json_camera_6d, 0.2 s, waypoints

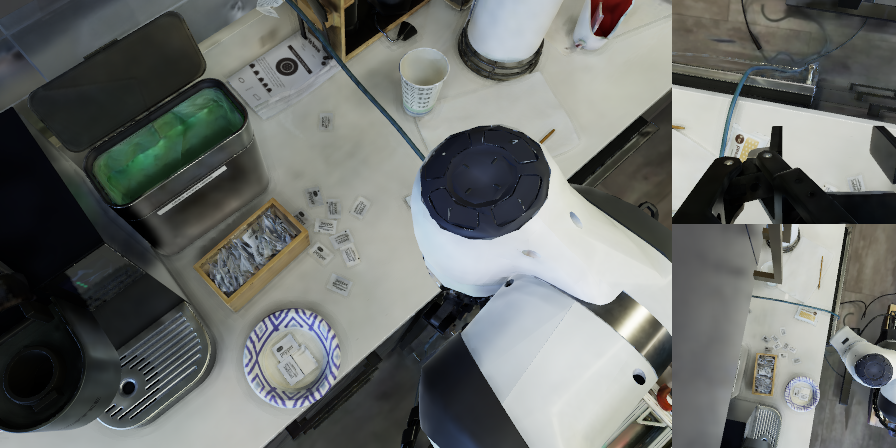R 164 76 586, 25 29 92, -65 76 -7, 65. Camera 837, -2 -36 -93
{"arm": {"position": [0.164, 0.076, 0.586], "rotation": [0.721, 0.579, -0.381, -0.646, 0.760, -0.065], "gripper": 0.065}}

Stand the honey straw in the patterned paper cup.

{"arm": {"position": [0.205, 0.023, 0.659], "rotation": [0.885, 0.290, -0.365, -0.359, 0.923, -0.138], "gripper": 0.025}}
